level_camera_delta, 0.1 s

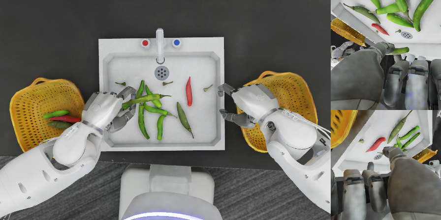R 161 735 7, -38 92 -3, 6 -1 -100, 36, tips -48 -71 198, -45 -114 196, -24 -75 101, -4 -76 95, 16 -83 86. L -94 739 11, 53 83 18, -11 -14 98, 7, tips -40 85 193, -40 99 192, -21 73 101, -1 75 98, 17 80 87. Camera 856, -1 100 -2, 100 1 0

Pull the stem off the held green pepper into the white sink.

R422513517500500500502t500499500 L500500500500500500501
